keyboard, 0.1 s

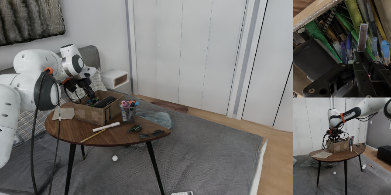R -319 495 1079, 24 96 17, -58 0 82, 12. Camera 584, 0 40 91, 100 1 0

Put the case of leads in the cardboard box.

> x12
